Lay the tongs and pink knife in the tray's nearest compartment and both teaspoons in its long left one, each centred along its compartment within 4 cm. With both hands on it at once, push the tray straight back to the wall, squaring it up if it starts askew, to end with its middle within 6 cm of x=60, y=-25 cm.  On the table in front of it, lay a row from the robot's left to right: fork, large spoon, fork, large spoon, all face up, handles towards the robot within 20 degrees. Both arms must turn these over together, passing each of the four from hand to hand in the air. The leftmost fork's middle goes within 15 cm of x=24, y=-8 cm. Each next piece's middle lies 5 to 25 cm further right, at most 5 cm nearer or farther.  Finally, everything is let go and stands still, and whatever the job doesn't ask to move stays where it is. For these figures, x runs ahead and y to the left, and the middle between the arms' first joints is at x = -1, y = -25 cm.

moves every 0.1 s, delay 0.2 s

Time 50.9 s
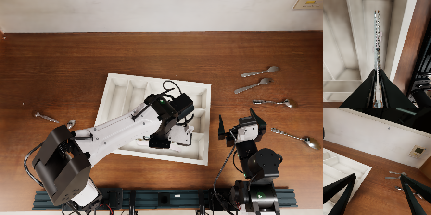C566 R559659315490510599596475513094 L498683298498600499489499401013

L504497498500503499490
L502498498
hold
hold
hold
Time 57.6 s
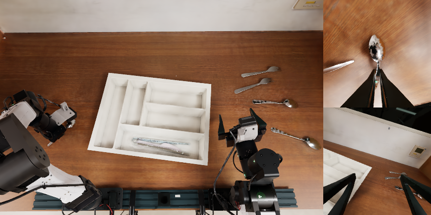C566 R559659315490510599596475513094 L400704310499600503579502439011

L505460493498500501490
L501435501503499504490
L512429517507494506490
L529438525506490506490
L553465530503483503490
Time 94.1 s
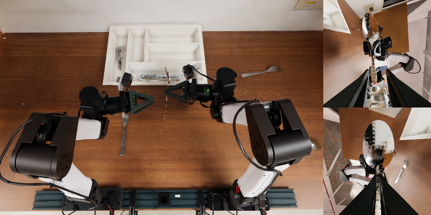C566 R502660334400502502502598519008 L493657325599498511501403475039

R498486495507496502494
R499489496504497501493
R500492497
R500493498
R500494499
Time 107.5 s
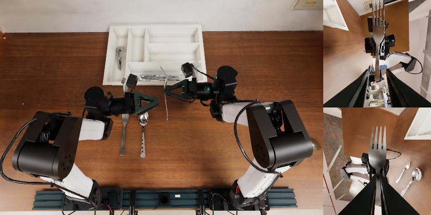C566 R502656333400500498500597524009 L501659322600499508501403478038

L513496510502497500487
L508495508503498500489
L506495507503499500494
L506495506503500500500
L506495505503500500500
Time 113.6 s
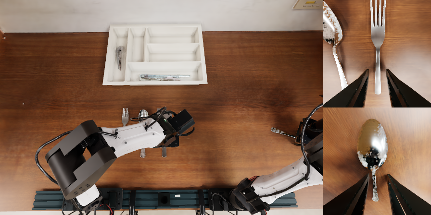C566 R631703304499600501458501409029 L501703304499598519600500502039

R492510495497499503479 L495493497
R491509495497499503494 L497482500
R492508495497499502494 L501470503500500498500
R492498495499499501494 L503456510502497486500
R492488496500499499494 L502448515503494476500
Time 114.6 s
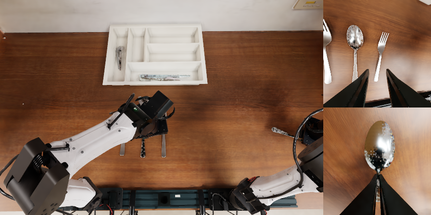C566 R624688303508598516462518409007 L493685312530593523592466520039

R413468525538470506494 L500473496500501460500
R410469526539466509494 L504473496501504459500
R408468526539464510494 L506472496503506459500
R406468525538461512494 L510471495505510460500
R404468522538460513494 L512470493506512460500
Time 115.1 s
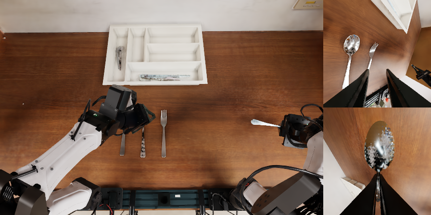C566 R598677311495584554489554416007 L490677318565570531566429523039

R403469519537458515494 L512469493508515462500
R401470514535456516494 L511474491507517464500
R401472509532454517494 L509480490508520470500
R401473505529453518494 L507484489507523475500
R402477500524452519495 L504487489507523481500
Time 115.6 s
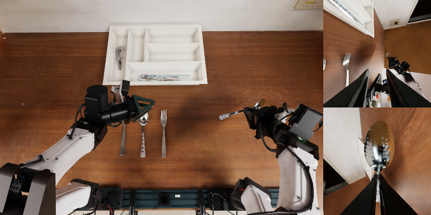C566 R561666326449544574521590461007 L493662326593519533523403490039

R404484495519451519495 L502491489506522485500
R407488492516450517495 L501494488503519490500
R410490490514449515495 L501497489499515494500
R414487491514450513495 L500496491497511497500
R419480494518451511495 L500497493497507499500
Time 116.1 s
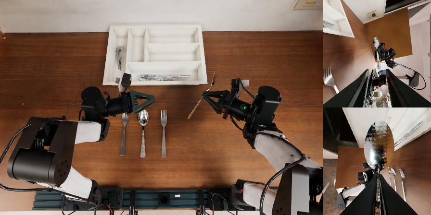C566 R527662333410514542517599502006 L494659326599499517504404474039

R437484490512463508495 L499497494499505500500
R455488486507475504495 L499497495500504500500
R477490486503486502495 L499496496501504500500
R489490489504491502495 L499496496501503500500
R496493492503494501495 L499497497
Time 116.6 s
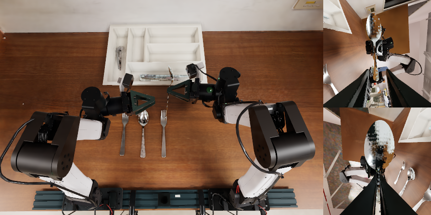C566 R503658335400502504503598521006 L494658325599499513502403477039

R497494492502494501495 L499497498
R497493492503495501495 L499497499
R497492492504495501495 L499497499
R497493493504496501495 L500497500
R498493495504497501495 L500497500
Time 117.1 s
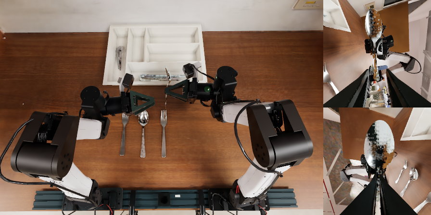C566 R502658334400502501502598521006 L494658324599499510501403477039

R499494497503498501495 L500497500
R500495499 L500498500
R500496499
R500498500
R500498500
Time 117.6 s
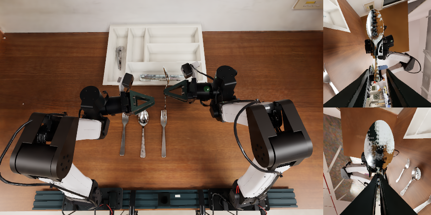C566 R502657333400501498500597523006 L494658324599499510501403476039

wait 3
L507500500
L514501500
L523501501
L531502501
L528503503501499500495
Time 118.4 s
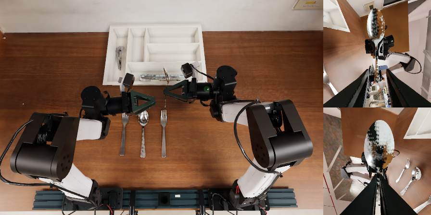C566 R502656333400501498500597524006 L498657324600499509501403476039

L523505505500498500495
L514507506499498500487
L508509505499498501489
L505509503499499501495
L505508502
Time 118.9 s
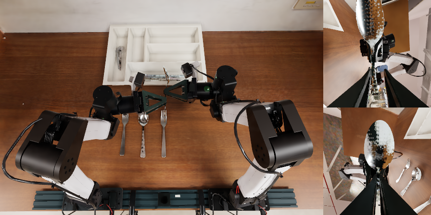C566 R502656333400501498500597523006 L504656324599498510501403475025

L505508501
L505508501
L503507500499500501475
L502504500500500500475
L501501500500500500492
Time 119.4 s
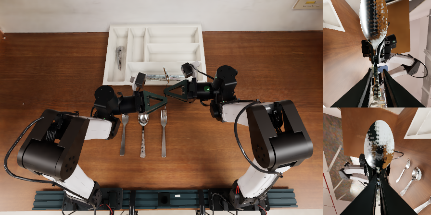C566 R502656333400501498500597524006 L505658324599499510501403476009

L501502500500500500492
L501501500500500500492
R501501500500500500527
R501501500500500500527
R513501500500501500518 L493503497497498502492
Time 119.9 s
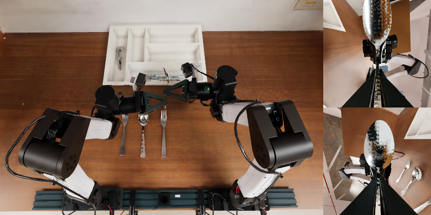C566 R502656333400501498500597524023 L505658324599499510501403476009

R524501501499502500500 L485503496494497503492
R550500500499513500509 L488510487485491512492
R571498499500524500508 L491518479476486520492
R583497497499532500513 L501518476482485531492
R585499498498535500509 L510518481490488538492
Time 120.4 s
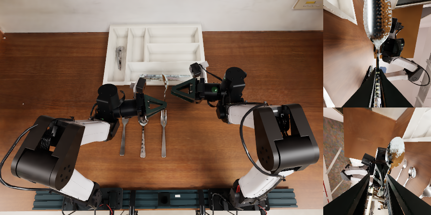C566 R515655333401500511503597525040 L503667320597518514517402508009

R584502500497536500513 L519519491498492547492
R584503501497537501509 L524518499504495551492
R565504501496529501507 L525520503510499554492
R548506501495522502500 L523529504511502556492
R526507500496512502500 L516532505514505556492
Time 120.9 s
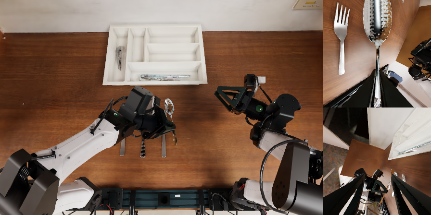C566 R549652331418500557516596523058 L514678305564576505574436522009

R514509500496507502500 L512528506517509553492
R506509499496503502500 L505518510517508541492
R505508499496503502500 L502510513516506529492
R504508499496503502500 L497502515512502515492
R504508499497503502500 L496498513508499507492
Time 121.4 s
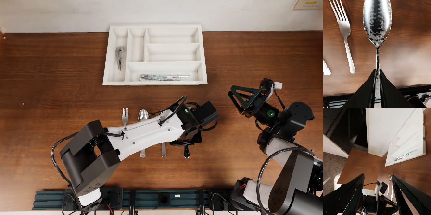C566 R555652331423500563517596521059 L521691301503599513600497501009

R503506499497502501500 L495496509505498503492
R503505500 L496497506503498502492
R502503500 L496498504
L497498503
L498499502
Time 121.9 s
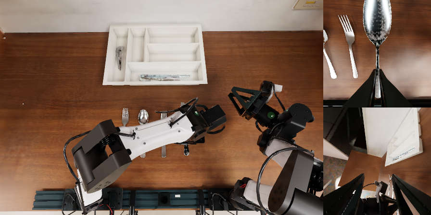C566 R556653331424501565516597517059 L521690304499598518600501500009

L499499502
hold
hold
hold
hold
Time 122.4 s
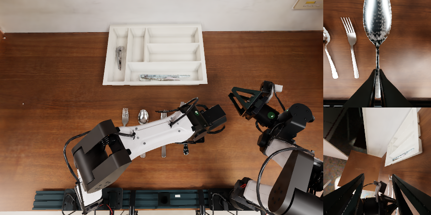C566 R556654331424501565516597517059 L520690304499598519600501500009

L498512501
L497525501
L494535499
L487542496497500504492
L488536496497500504492
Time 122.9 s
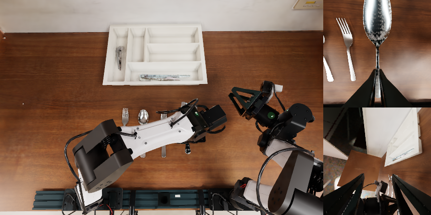C566 R556653331424501565517597517059 L522694305501598521600498501009

L489529497498500503492
L490520498
L490514498
L490509498498500502532
L491507498498500502532
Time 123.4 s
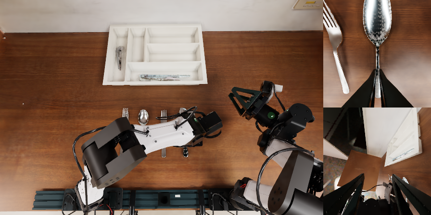C566 R556653331424501565517597517059 L521703304500598520600500501014

L491505498498500502520
L491503498
L493492498
L494481499
L492454502
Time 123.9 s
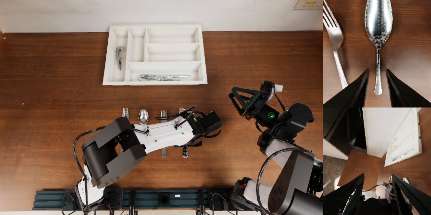C566 R556653331424501565517597517059 L519703304496598518600503501039

L493428507502500496500
L482414508504501493500
L474413508505501491500
L472433505504502493500
L479452503503503494500
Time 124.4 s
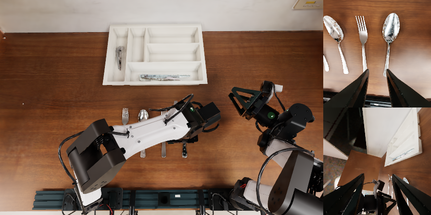C566 R556653331424501565517597517059 L510681304493598516600506503039

L490473501501503496500
L497484500501503497500
L501488500501503496500
L501489500501502496500
L501489500501502496500
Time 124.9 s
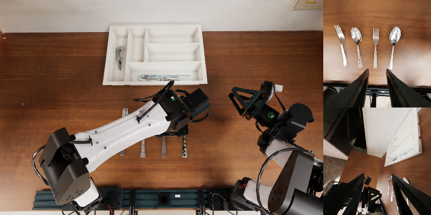C566 R556653331424501565517597517059 L505672305495598518600504503039

L501489499501502496500
L501490499500501497500
L501493499
L502497500
hold
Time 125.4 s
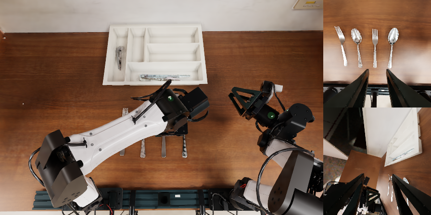C566 R556653331424501565517597517059 L505670305498598519600502501039

hold
hold
hold
hold
hold
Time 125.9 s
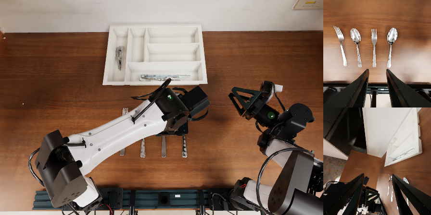C566 R556653331424501565517597517059 L505669305499598518600501501039

hold
hold
hold
hold
hold
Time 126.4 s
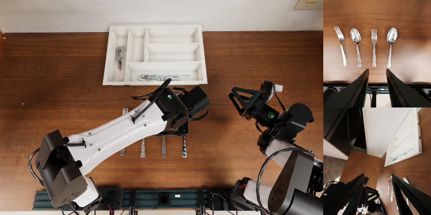C566 R556653331424501565517597517059 L505669305499598518600501501039

hold
hold
hold
hold
hold
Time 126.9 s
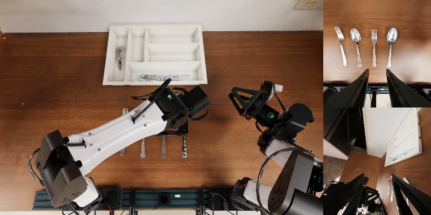C566 R556653331424501565517597517059 L505669305499598518600501501039

done
